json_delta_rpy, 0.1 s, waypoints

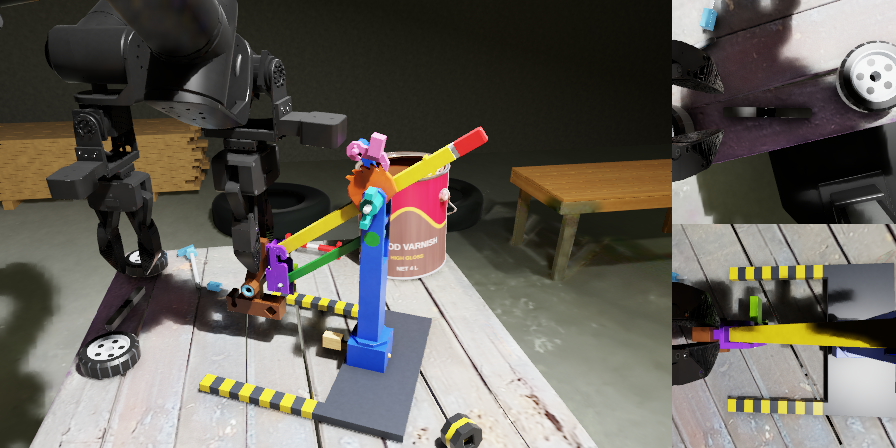R 422 25 134, 2 1 -100, -46 -89 -2, 12. L 219 184 55, 0 -1 -100, -96 27 0, 35. Camera 424 -588 467, 16 90 -41, 99 -17 0

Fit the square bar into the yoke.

{"right": {"position": {"x": -0.8, "y": 0.6, "z": -6.4}, "rotation": {"roll": 0.4, "pitch": 0.0, "yaw": 0.7}, "grip": 0.00}, "left": {"position": {"x": -0.5, "y": -0.7, "z": -0.3}, "rotation": {"roll": 0.0, "pitch": -0.8, "yaw": 0.3}}}
